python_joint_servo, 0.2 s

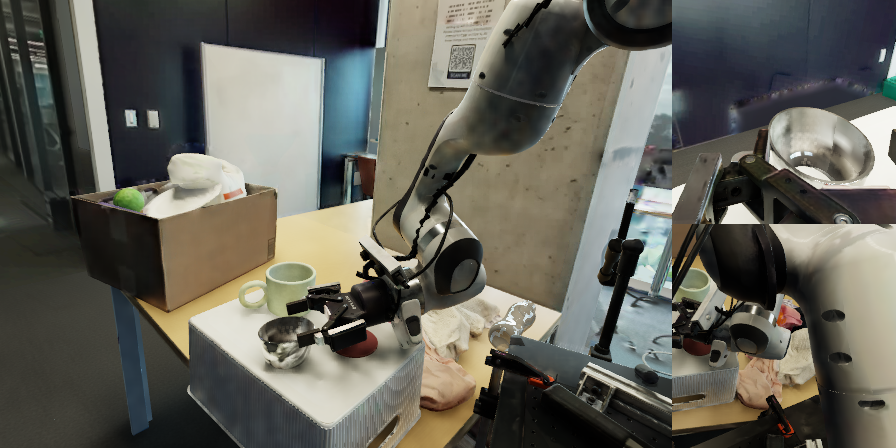R joints 6 45 -16 -120 125 100 19, 649 96 215, 65 74 -16, 75 -66 1, 88. Camera 328 517 557, 48 -82 -30, -85 -52 5
arm.servo_j([0.113, 0.791, -0.281, -2.089, 2.176, 1.752, 0.331])
arm.gripper.move(0.088)

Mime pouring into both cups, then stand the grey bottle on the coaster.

arm.servo_j([0.120, 0.649, -0.367, -2.197, 2.025, 1.794, 0.388])
